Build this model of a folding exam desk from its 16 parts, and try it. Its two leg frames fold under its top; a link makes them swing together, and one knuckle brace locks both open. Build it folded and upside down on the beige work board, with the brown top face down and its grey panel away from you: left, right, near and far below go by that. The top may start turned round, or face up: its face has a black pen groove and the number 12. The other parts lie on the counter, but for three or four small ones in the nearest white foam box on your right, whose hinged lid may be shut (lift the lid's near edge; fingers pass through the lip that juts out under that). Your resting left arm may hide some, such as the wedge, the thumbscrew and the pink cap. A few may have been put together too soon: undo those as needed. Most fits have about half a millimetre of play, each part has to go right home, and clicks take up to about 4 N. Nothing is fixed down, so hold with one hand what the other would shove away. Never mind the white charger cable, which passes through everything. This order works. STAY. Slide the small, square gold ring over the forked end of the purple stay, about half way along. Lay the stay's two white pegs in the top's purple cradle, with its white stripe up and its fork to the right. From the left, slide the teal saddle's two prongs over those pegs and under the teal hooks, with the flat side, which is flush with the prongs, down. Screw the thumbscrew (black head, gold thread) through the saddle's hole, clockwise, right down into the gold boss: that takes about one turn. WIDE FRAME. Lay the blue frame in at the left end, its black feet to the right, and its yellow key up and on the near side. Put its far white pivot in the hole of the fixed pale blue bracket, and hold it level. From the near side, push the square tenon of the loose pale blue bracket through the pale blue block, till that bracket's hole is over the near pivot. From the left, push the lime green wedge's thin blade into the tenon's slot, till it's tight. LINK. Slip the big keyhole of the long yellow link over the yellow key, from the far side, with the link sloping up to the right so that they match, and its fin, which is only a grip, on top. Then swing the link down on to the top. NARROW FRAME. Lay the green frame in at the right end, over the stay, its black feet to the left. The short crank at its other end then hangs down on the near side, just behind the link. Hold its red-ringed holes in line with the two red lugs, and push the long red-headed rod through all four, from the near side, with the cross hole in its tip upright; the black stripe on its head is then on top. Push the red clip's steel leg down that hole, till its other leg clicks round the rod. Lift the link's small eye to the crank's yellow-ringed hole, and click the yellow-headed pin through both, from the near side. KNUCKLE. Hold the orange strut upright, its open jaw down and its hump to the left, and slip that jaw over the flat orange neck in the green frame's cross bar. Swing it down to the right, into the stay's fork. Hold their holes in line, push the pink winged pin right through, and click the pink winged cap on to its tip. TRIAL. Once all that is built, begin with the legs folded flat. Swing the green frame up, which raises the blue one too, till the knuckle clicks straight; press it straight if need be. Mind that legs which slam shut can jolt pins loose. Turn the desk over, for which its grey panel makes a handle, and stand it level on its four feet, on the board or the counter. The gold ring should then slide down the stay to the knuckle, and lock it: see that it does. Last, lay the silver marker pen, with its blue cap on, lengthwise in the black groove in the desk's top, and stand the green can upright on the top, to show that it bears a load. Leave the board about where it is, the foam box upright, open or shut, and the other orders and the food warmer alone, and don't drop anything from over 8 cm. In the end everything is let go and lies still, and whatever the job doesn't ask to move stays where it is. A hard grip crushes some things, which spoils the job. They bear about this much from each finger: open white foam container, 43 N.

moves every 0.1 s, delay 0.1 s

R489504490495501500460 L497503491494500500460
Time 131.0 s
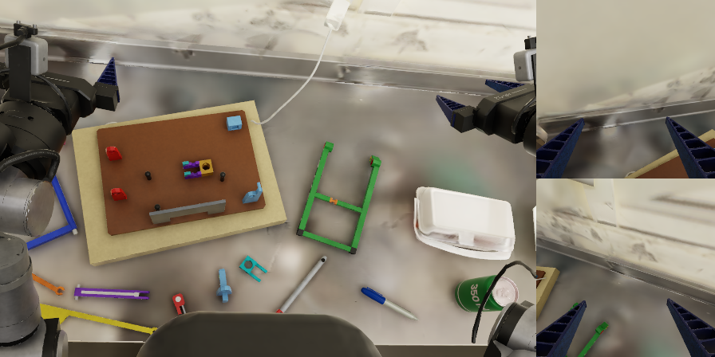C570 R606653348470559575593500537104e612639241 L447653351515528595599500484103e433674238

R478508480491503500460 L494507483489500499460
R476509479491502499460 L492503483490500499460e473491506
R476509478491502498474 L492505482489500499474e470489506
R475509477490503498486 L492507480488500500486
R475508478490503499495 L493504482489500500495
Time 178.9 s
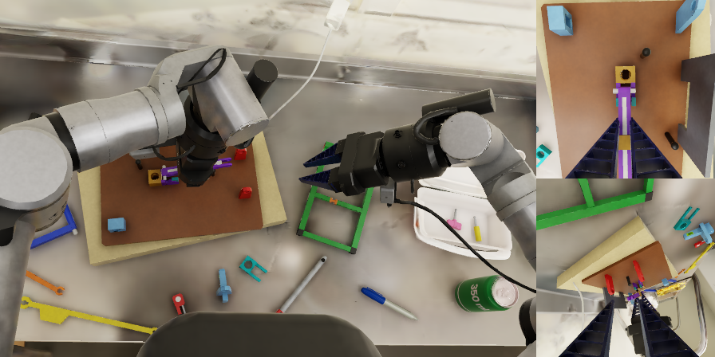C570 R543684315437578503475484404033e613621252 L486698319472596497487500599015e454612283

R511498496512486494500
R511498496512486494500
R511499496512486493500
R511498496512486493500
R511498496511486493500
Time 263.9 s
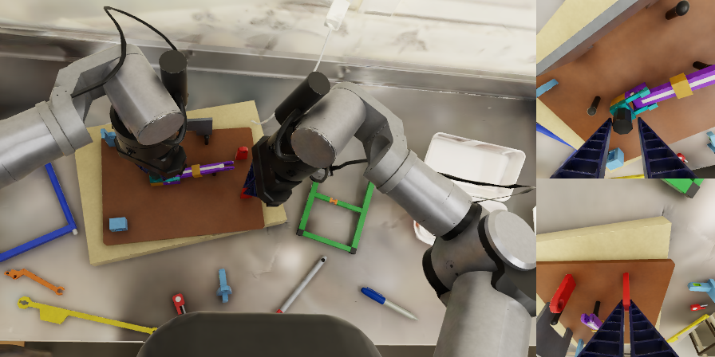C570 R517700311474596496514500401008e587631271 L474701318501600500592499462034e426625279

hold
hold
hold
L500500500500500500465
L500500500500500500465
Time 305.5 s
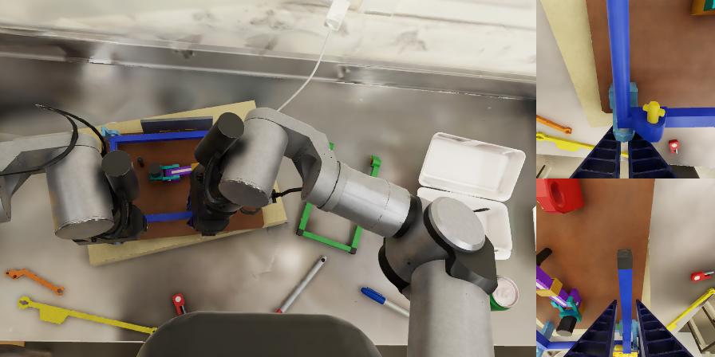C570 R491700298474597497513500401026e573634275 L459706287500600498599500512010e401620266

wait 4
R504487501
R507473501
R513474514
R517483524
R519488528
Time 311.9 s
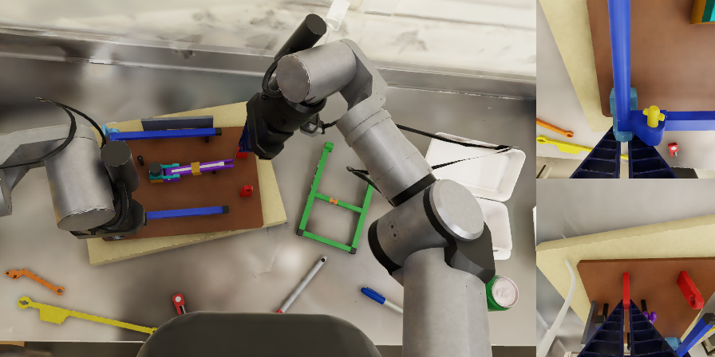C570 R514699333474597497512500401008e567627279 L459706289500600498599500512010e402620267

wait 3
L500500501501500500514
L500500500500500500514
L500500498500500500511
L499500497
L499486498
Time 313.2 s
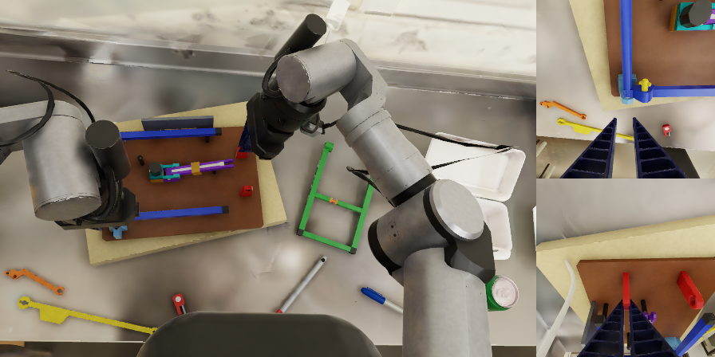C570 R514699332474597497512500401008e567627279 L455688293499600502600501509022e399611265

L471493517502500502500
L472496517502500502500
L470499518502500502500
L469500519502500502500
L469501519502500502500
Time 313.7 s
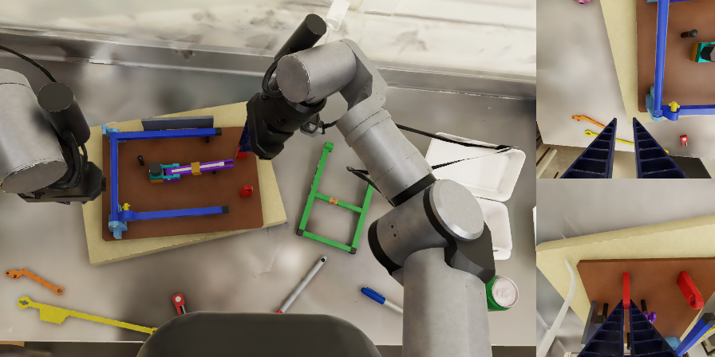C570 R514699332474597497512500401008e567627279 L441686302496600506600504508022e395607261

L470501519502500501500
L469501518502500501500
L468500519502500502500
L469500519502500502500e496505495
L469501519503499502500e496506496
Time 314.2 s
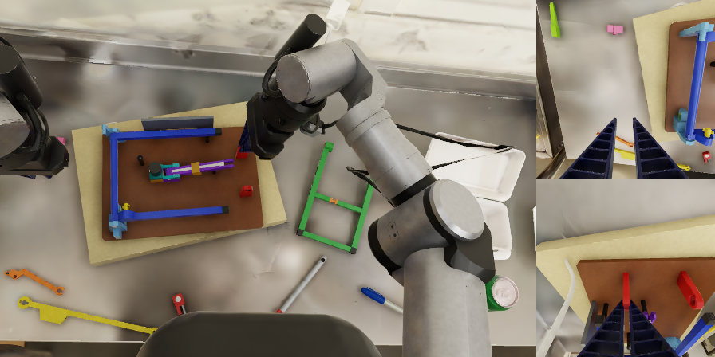C570 R514699332474597497512500401008e567627279 L425686314493599511600507506022e392607258

L470501518502499501500
L469500518502500501500
L469500519502500502500
L469501518502500502500
L470501519502500502500
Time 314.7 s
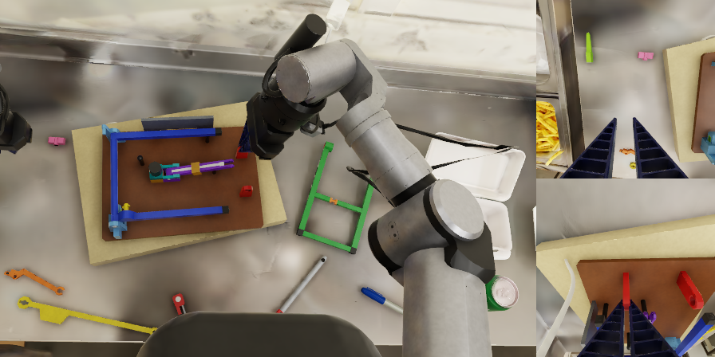C570 R514699332474597497512500401008e567627279 L409686324490598515599509505022e392609258

L469501518502500502500
L470505518502500502500
L470508518502500502500
L472509517502500502500
L479520512502500502500
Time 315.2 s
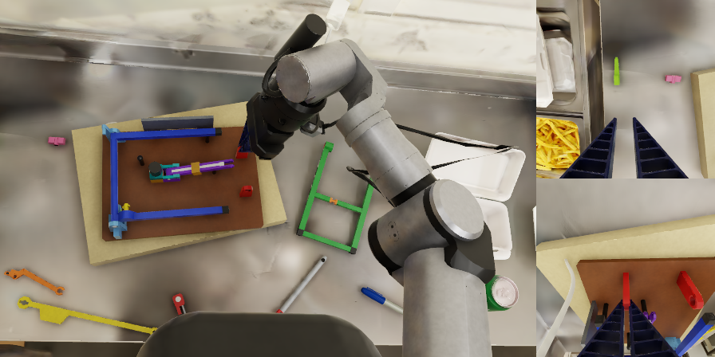C570 R514699332474597497512500401008e567627279 L395689334487597520599512504022e394612260

L486531507502501502500
L491533503
L494519501
L498516500501500501500e500512499
L499518499e499513497
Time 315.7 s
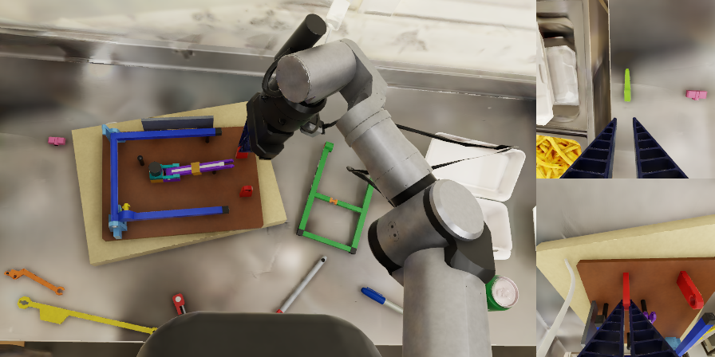C570 R514699332474597497512500401008e567627279 L391700336485596522599515503022e395617261

L503519498
L501514500501500500500
L500512499
L501511498
L501509499500501501500
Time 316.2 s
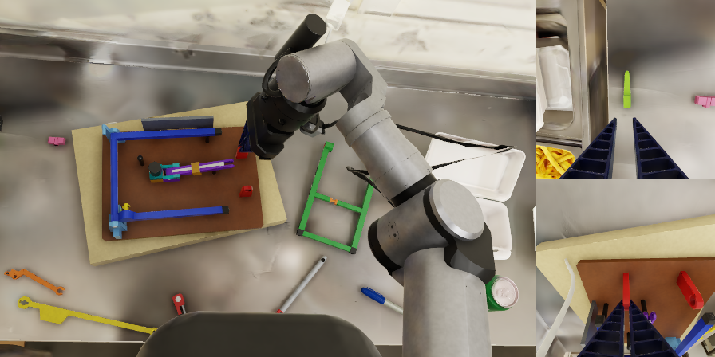C570 R514699332474597497512500401008e567627279 L391706337485596524599515503022e396621260

L500509499
L501509498
L501509498
L500505499
L500503499
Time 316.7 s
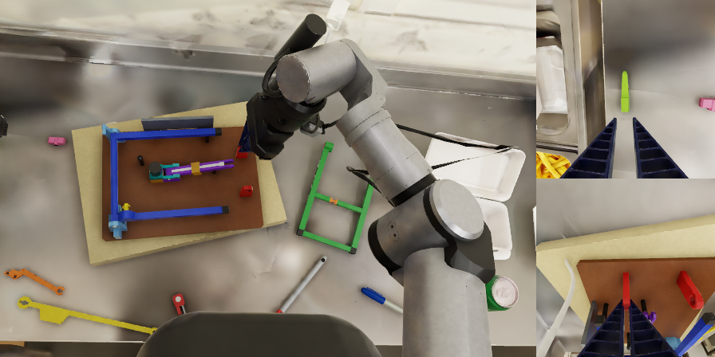C570 R514699332474597497512500401008e567627279 L391709336485596524599515503022e396622261

hold
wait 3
L499508500
L498513501
L497514500
L498509501
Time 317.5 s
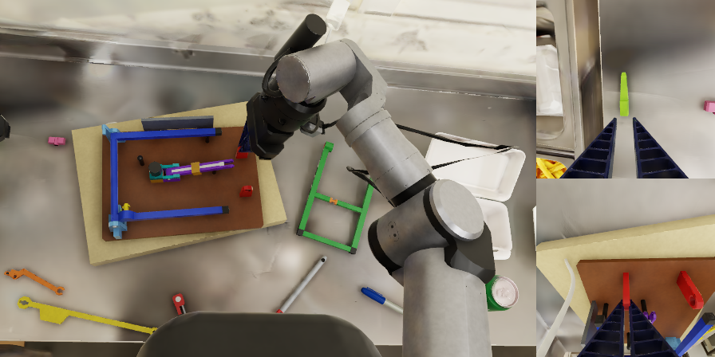C570 R514699332474597497512500401008e567627279 L391714337485596524599515502022e398624261

L498507501
L498507501
L498508500
L499508500
L499506500
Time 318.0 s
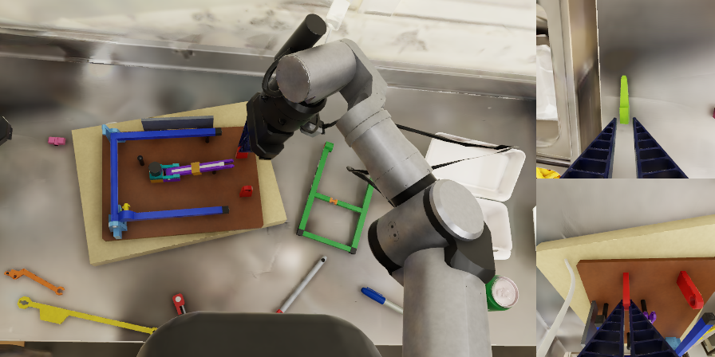C570 R514699332474597497512500401008e567627279 L391717338485596524599515502022e399626262

L499504500
L499504501
L499503500
hold
hold
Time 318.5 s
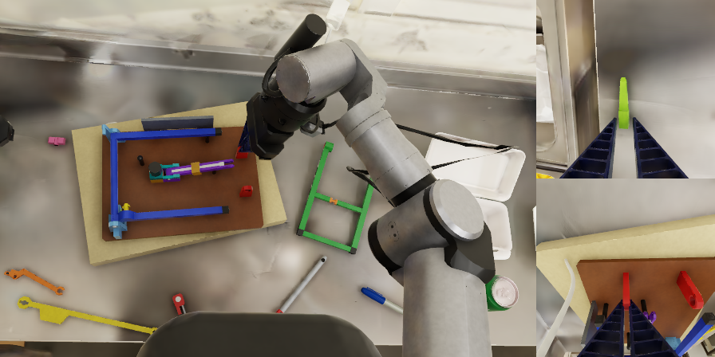C570 R514699332474597497512500401008e567627279 L390718338485596524599515502022e400627263

hold
L499500500500500500477
L499500500500500500477
L500500500500500500489
L500500500500500500489
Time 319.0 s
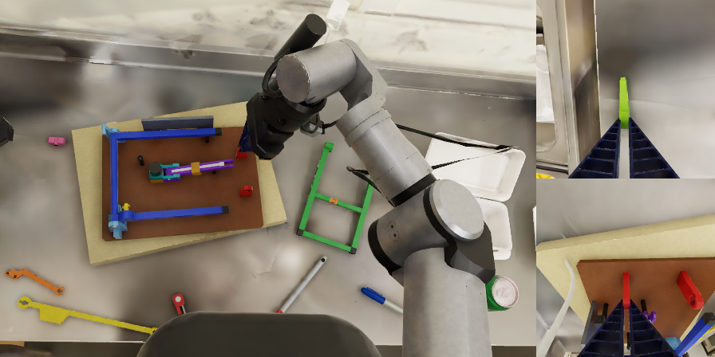C570 R514699332474597497512500401008e567627279 L390718338485596523599515502011e399626262

L500500500500500500489
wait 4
L502486498500502500490
L504473497500504500490
L512475494498511499490
L521484489497517498490
L522488485496518498490
L521489484496519499490
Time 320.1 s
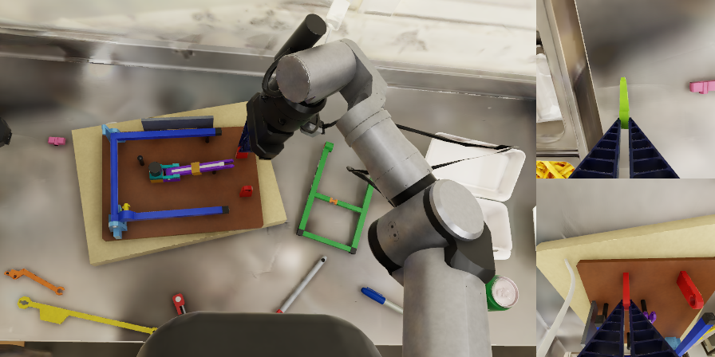C570 R514699332474597497512500401008e567627279 L397708332492597521596513477011e394620258

L522489486497519498490
L522489485498519498490
L521490485499518498490
L523491484498519498490
L523493484499519498490
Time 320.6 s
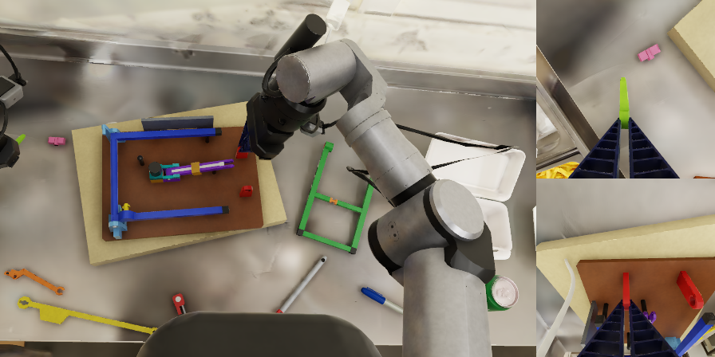C570 R514699332474597497512500401008e567627279 L407704324501598519585509448011e390616253

L523494484499519497490
L522496483499519497490
L522497484500519497490e495501490
L523499484501519497490e495502490
L523501483501519497490
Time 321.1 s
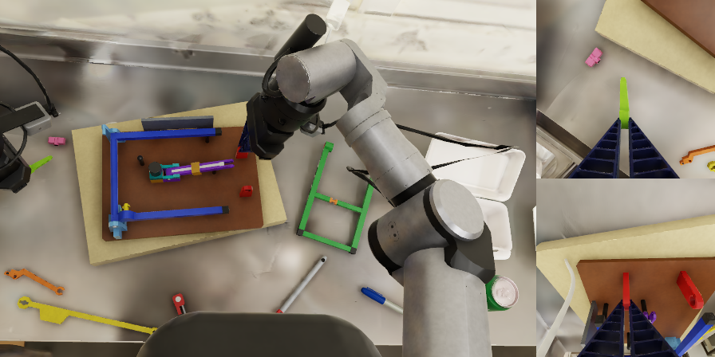C570 R514699332474597497512500401008e567627279 L420702314513598515559505419011e386614249

L523502483501519497490
L522503484501518497490
L522504484502518497490
L522504484502519497490
L521504484502517497490
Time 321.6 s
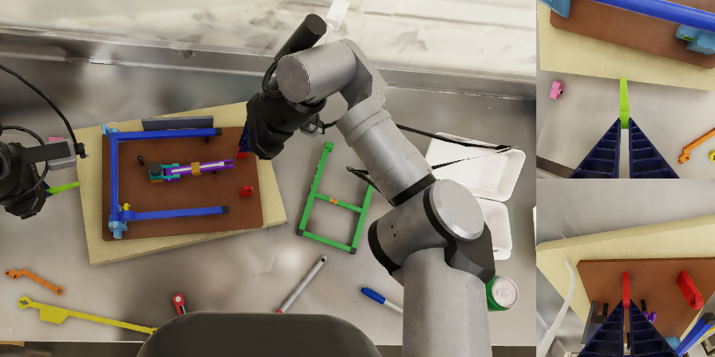C570 R514699332474597497512500401008e567627279 L431704306523597512528505404011e385614245

L517503487502513497490
L513502489502511498490
L508501494501506499490
L506501496501505499490
L507501496502506499490
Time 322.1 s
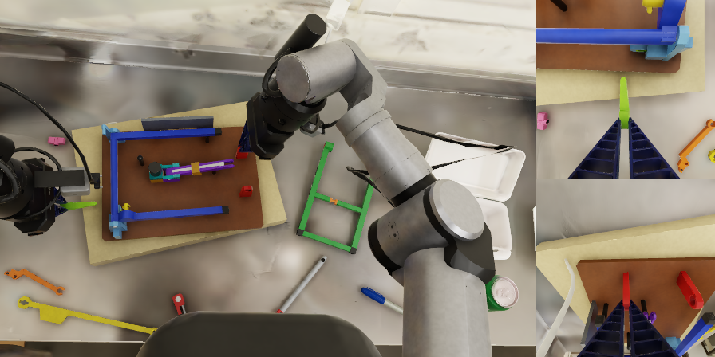C570 R514699332474597497512500401008e567627279 L436705302528596510515506401011e384614244

L507501495501506499490
L506501495501505499490
L506502495501505499490
L506502495501505499490
L505501496501505499490
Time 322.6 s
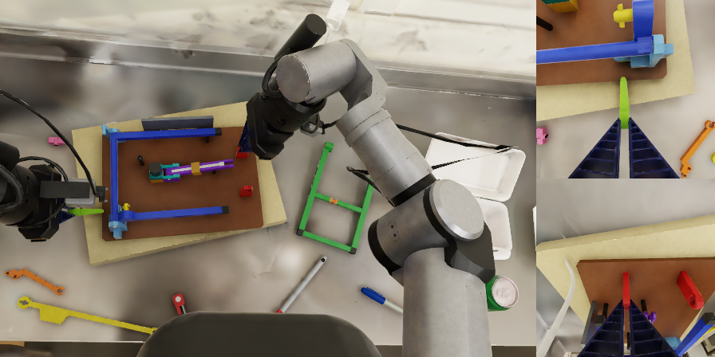C570 R514699332474597497512500401008e567627279 L439706299531595509505508400011e384614243

L503501497
hold
hold
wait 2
L500500501501499501490
L501501501
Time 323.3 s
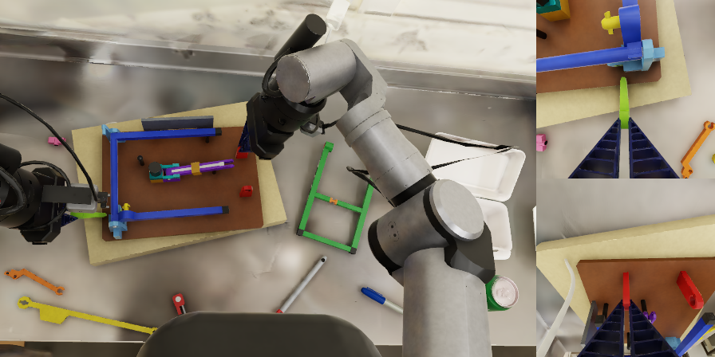C570 R514699332474597497512500401008e567627279 L440706299531595510503509400011e384615243

L504500500
L505500501
L507500502
L507500501
L504500501
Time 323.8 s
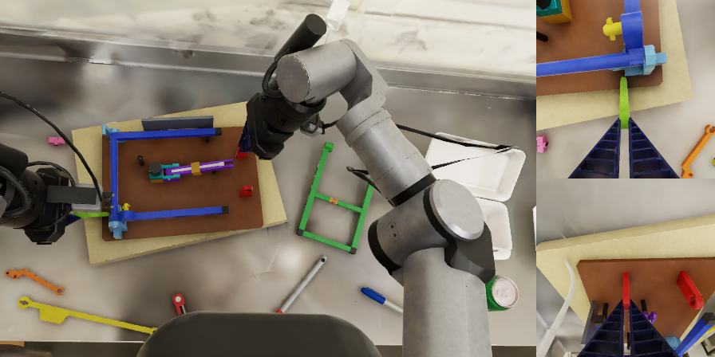C570 R514699332474597497512500401008e567627279 L442706299531595510503509401011e384615244

hold
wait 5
L501500501
hold
L502500501
L503500500
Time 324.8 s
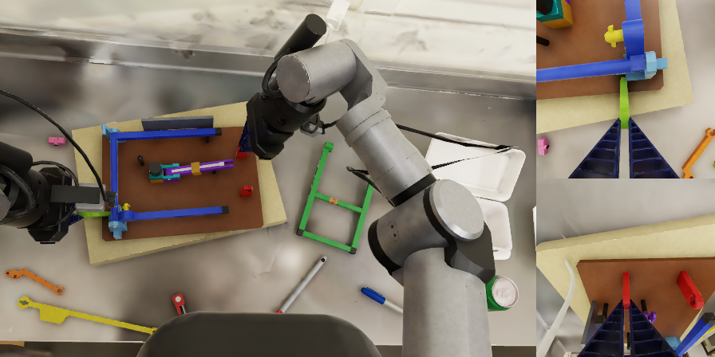C570 R514699332474597497512500401008e567627279 L443706299531595510504510401011e384616245

L505500501
L507500500
L508500501
L509500501
L511499501
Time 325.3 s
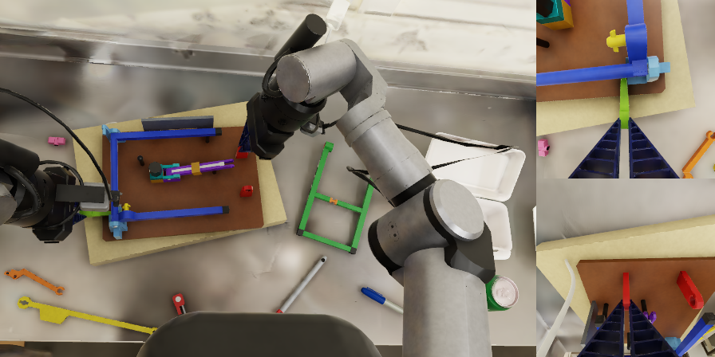C570 R514699333474597497512500401008e567627279 L444707299529595510504509401011e385617246

L500500500500500500490
L500500500
hold
hold
hold
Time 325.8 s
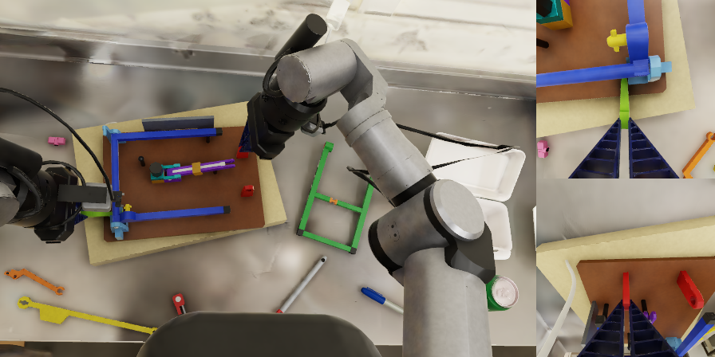C570 R514699333474597497512500401008e567627279 L444707299529595510504509400011e385617246

L498500500
L496500500
L494500499
L493500499
L495499500
L498499501
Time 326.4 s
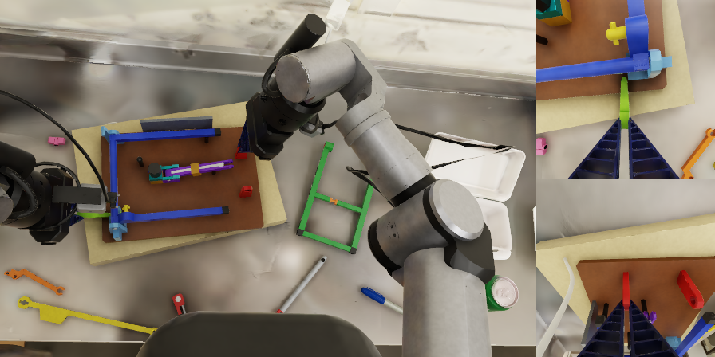C570 R513699332474596497512500401008e567627279 L442707299530595510504509400011e384616245

L502498500500499500490
L504498499500497499490
L505498499
L501499499
hold
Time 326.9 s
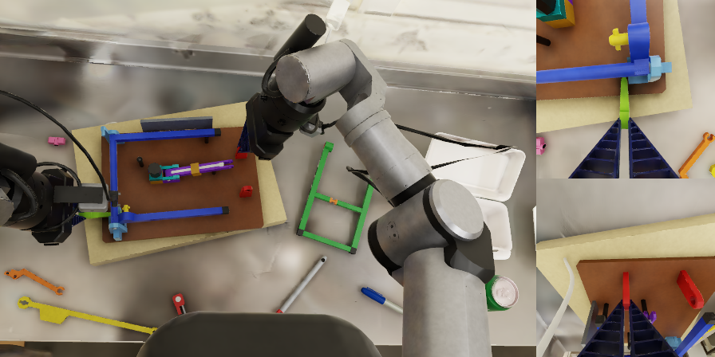C570 R513699332474596497512500401008e567627279 L443707298530595510507509401011e384616244

hold
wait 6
L499499499
hold
hold
L503500500
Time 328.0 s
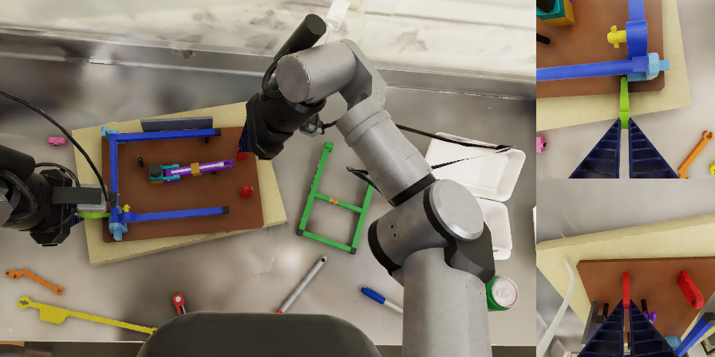C570 R513699332474596497512500401008e567627279 L443706298530595511507509401011e384616244

L504500500
L507500501
L508500501
L509500501
L508501500
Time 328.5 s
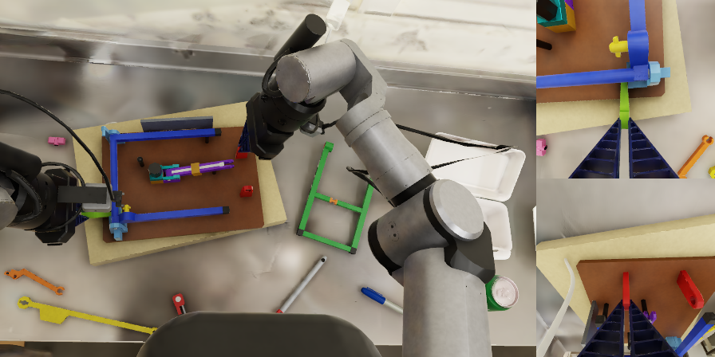C570 R514699332474597497512500401008e567627279 L445706299530595511507509401011e385617245

L509500500
L509500500
L509500501
L509500501
L509500501
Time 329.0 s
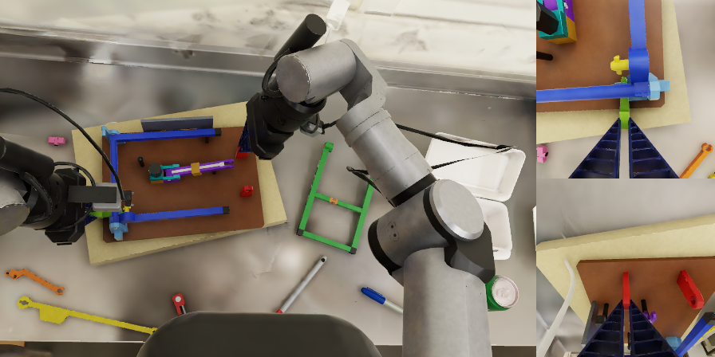C570 R514699332474597497512500401008e567627279 L449706299530595511507509401010e386619248

L509500501
L509500501
L510500501
L508500501
L500500500500500500490
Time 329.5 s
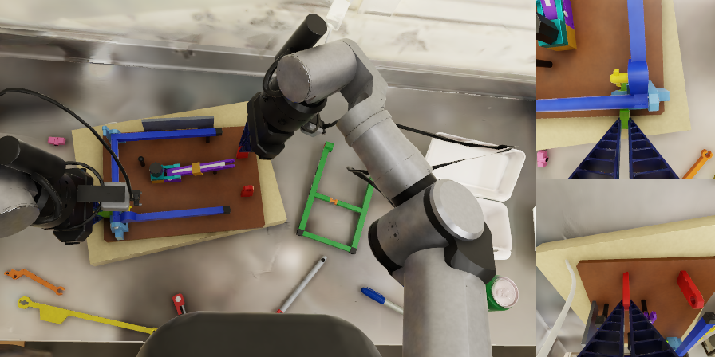C570 R514699333474597497512500401008e567627279 L451707299529595511507509401010e387620249

hold
hold
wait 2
L503500500
L505500501
L507500501
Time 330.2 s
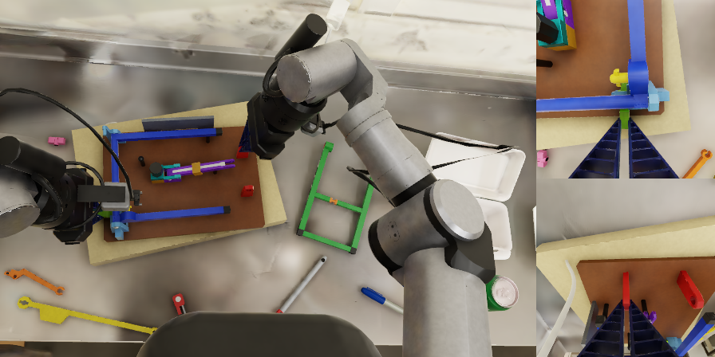C570 R514699333474597497512500401008e567627279 L451707299528595511507509401010e387620249

L508500501
L500500500500500500490
hold
hold
hold
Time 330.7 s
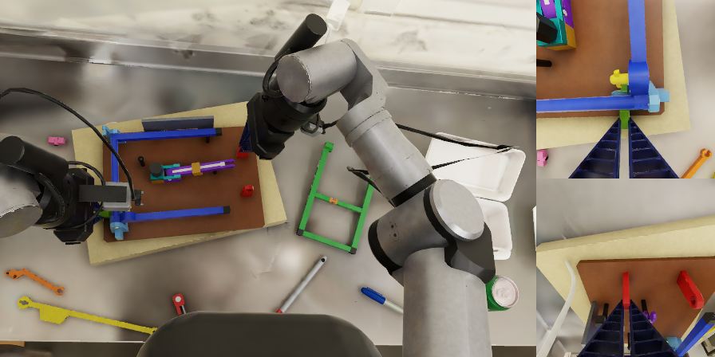C570 R514699333474597497512500401008e567627279 L451707299528595510507509401010e388620250

hold
R500500500500500500516 L501500500500500500514
R500500500500500500516 L501500500500500500514
R501500501500500500512 L501500500500500500511
R503500502
R506486502 L495487498
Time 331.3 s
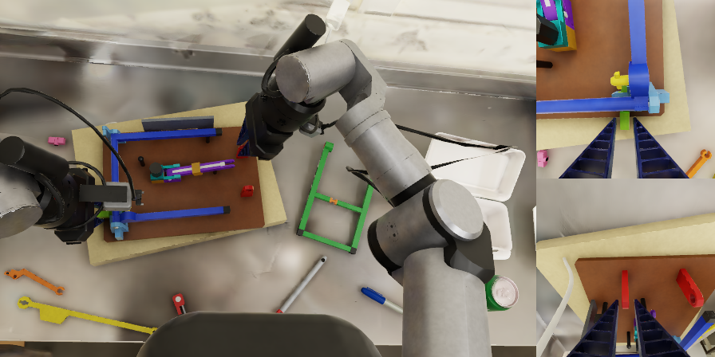C570 R514699332474596496512500401022e568627279 L451706299528595510507508401023e387618249

R509472502 L491473496499498500500
R506477501505492502500 L490480495498491500500
R501490498509485503500 L492495492495484499500
R500498496509483503500 L493502489493482499500
R500497497509483503500 L493502491494482499500
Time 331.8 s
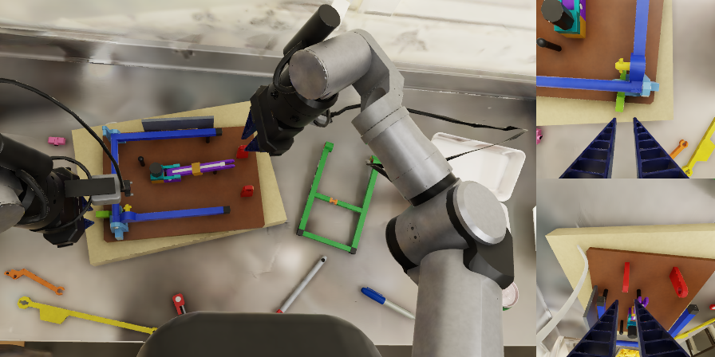C570 R515691332470596502532512406022e574626278 L448700295527596509530501405023e385614246

R500498497510484503500 L493503490494483499500
R500498497510484503500 L492503490494482499500
R500498496510484502500 L492503490494482499500
R500497497510484502500 L493503490494482499500
R500498497511484501500 L493503490494482499500
